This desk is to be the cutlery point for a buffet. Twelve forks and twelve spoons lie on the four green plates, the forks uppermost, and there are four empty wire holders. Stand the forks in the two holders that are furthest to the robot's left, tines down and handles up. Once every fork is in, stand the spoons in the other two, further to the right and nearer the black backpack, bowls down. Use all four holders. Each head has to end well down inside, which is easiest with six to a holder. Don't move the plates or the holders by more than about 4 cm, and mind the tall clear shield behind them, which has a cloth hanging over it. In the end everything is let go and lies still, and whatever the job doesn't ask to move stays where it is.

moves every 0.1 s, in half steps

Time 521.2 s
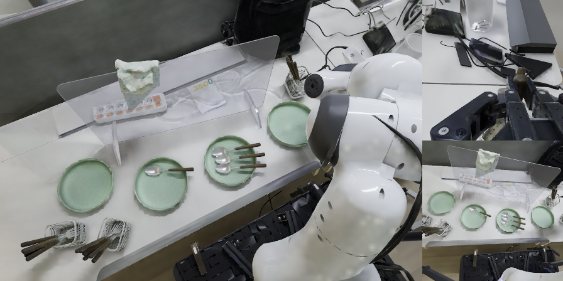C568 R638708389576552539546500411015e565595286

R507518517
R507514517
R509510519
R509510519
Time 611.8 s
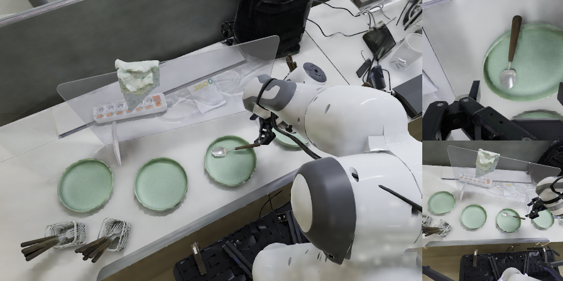C568 R536720344470595496511500401089e551579259

hold
hold
hold
hold
R508518499500500500460
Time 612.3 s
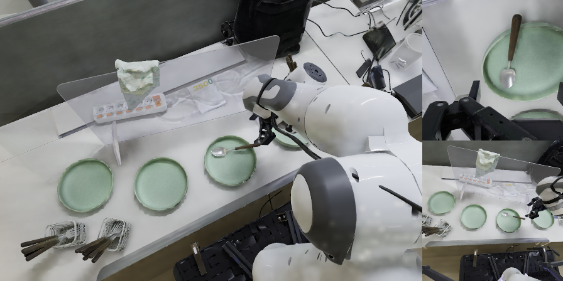C568 R536720344469595496512500401087e551579259

R516538497500500500460
R526560496500502500460
R538582497500502498462
R544596499500502496472
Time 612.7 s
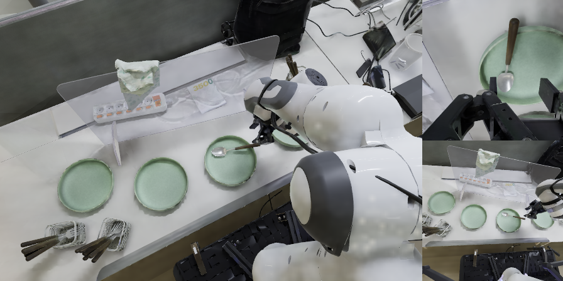C568 R537725342468595496512500401049e551581262

R546604501500502496482
R540600503500502496492
R532592506
R525580510
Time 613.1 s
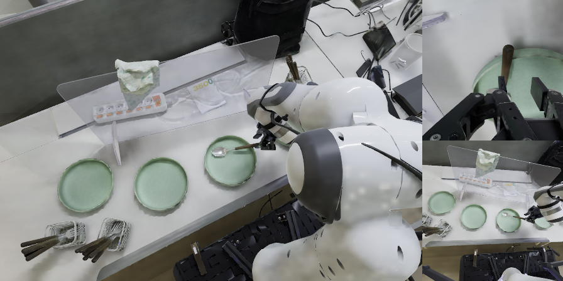C568 R542737340468595496511499401036e552584271

R517568515
R511558519
R508550521
R509544519
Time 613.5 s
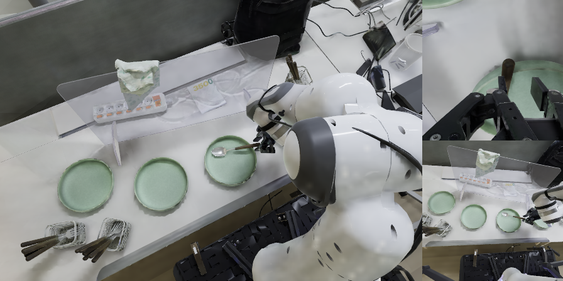C568 R542743340468595495511499401036e552587276

R509538519
R509536517
R509536517
R507538517
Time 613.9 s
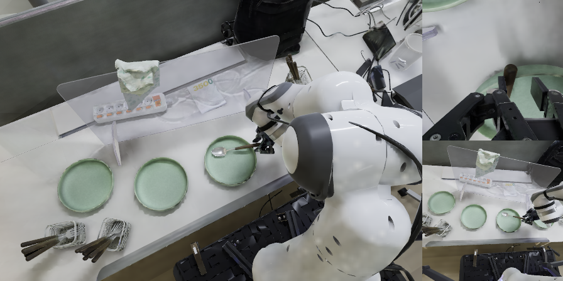C568 R542746340468595496511499401036e553589279

R507534515
R507528515
R509524515
R509520515
